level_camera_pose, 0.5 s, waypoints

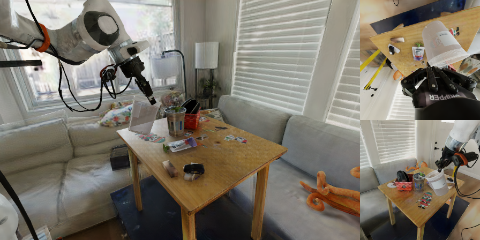R -110 184 653, 40 91 12, -37 4 93, 5. Camera 385, -1 38 93, 100 3 0
R472546413540591512463504593005

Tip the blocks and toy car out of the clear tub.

R460552427565570528474486596000
